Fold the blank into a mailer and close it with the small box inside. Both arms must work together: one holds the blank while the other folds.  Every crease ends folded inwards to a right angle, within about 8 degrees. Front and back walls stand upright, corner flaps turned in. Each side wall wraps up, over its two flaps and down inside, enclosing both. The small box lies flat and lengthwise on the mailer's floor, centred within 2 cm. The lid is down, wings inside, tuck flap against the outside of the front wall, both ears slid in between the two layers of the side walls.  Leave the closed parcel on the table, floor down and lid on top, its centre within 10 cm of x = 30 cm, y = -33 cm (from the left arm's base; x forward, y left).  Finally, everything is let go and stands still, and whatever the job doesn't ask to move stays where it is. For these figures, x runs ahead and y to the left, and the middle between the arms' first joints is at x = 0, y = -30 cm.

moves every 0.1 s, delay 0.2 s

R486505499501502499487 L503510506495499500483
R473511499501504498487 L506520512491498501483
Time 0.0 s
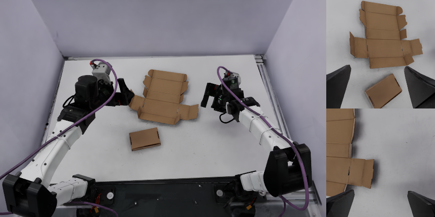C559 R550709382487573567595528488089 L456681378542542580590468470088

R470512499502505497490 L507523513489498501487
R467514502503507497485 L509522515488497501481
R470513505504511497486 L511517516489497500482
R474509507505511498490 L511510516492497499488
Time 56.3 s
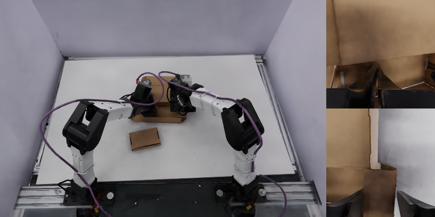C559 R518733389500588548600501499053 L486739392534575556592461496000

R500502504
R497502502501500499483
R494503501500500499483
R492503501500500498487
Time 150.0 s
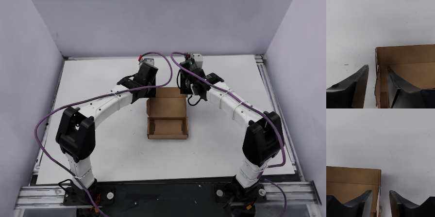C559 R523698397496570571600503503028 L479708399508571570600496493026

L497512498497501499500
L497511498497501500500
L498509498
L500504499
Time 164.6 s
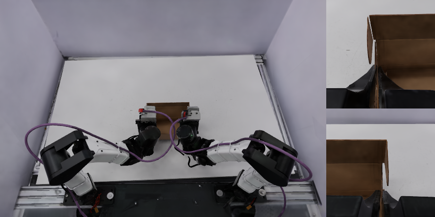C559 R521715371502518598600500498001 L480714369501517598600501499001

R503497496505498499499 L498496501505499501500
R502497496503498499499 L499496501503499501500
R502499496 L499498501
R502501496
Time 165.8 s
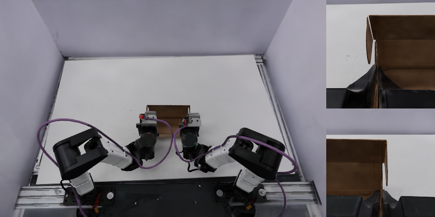C559 R521714369501508600600500499001 L480713368501507600600501499001

R500502500 L498502500
R500502500 L498501500
R501502500
R501502500
R501502500
R501502500
R500503501500501499514 L500502502500500500514
R500503503500501499511 L500503504500500500511
R500503505492501499509 L501503505492501500509
R495499506484498502500 L513500506484505496500
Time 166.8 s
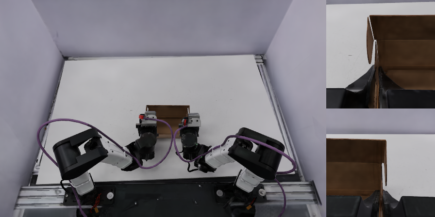C559 R522715370502508600600499498007 L478714368497507600600504502007

R490493506478497505500 L520495505477508492500
R483489507475496509500 L525493505473509489500
R483499502471495508500 L525502501469510489500
R487511498467494505500 L524512497466511491500
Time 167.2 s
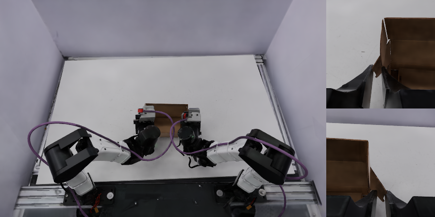C559 R525715372508520598600494493012 L474713371489518598599510510012

R488512495466494505500 L523515493464510490500
R488508493474495506500 L522513491472510490500
R487506491483495507500 L523511489480509489500
R486506490489495507500 L524512488487509489500
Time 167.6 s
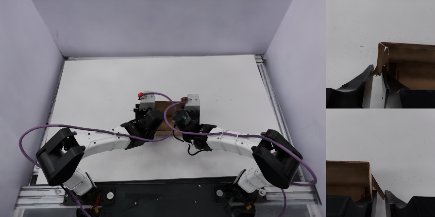C559 R525715375509544589600493494012 L474712374488542590599511508012

R485501494494496508500 L526508491491508489500
R483496499497497509500 L529502495494507487500
R482493501499497509500 L529500497495507486500
R483491503500498509500 L527498499496506487500
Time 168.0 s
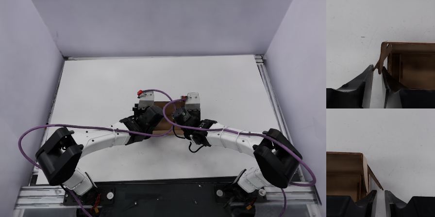C559 R526718372508554583599490496012 L472715372488551585599513506012

R486491503501498507500 L524497499497506489500
R491494502501499504500 L519498499498505492500
R496497501 L513500498499504495500
R498498501 L509500499499503497500
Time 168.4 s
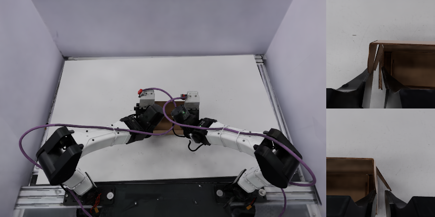C559 R522717372504556583600497498012 L476715372494554584600506503012

R499498502 L506500500
R500498501 L503499500
R500498501
hold
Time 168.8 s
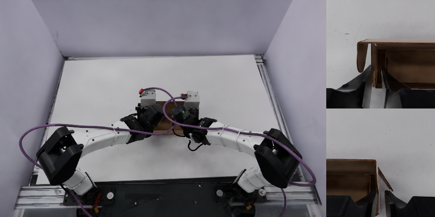C559 R522717372503556583600498498012 L479715372499556583600502500012

hold
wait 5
R501498494500500500500 L497500501500500500507
R501496488 L495502502499500500507
R502494481499499501500 L492503503498500500512
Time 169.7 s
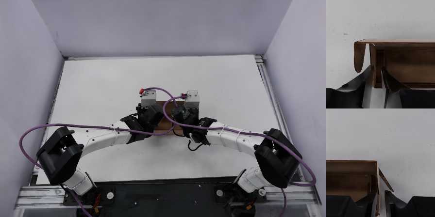C559 R522717373503556583600498498012 L479715372499556583600501500013

R504492477 L490504503497501500508
R507494481 L492504505496501500505
R509500487 L493503507495501500500
R515508493496496497510 L495502509494501500500
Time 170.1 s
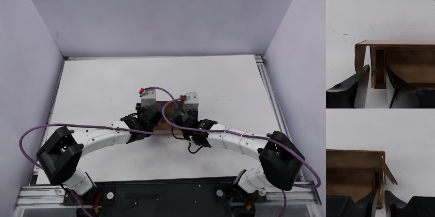C559 R520714369500555584600500500012 L479715372500556583600501500025

R519511497494490496510 L497502510493501501500
R522512499493484495514 L496505506494501502500
R522513500493480495507 L495509500494502503500
R517514499493476495511 L493510496495502503500
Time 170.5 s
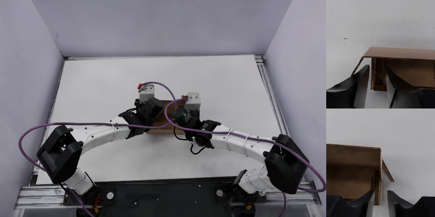C559 R522713368497556583600500503022 L479713376501558582600498500026

R513516498493474496507 L493509496495501503500
R507514495494479497505 L493508497496501503500
R501511493496484498500 L493508497496501503500
R496509491497488499500 L494507498497500502500
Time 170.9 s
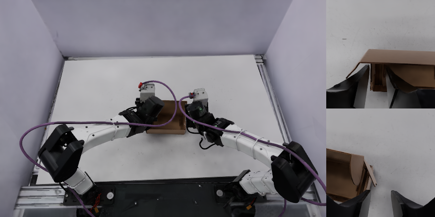C559 R529715371488560579598498517033 L479714376501559581600499499026

R497509491498492499500 L496506498
R496508496498494499500 L497505498
R494508501498496500500 L499504498
R492506507498497500500 L499503499
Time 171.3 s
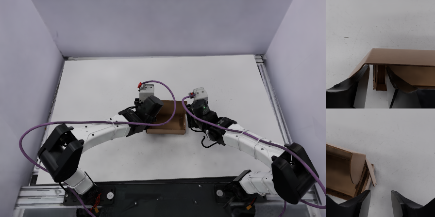C559 R528715371482562577597497525034 L478715376501561579600500499026

R490506511 L499503499
R487501515 L499502499
R486494517 L499502499
R488492515502498502500 L499502499
